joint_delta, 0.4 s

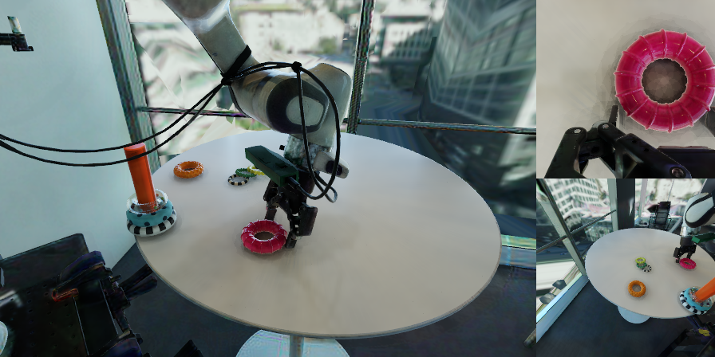R joints -8 35 -1 -109 1 124 2, 529 -75 4, -34 5 -94, 16 99 -1, 88. Camera 213 -453 415, 54 69 -48, 79 -61 0

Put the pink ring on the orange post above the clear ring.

R499493500495500500499500
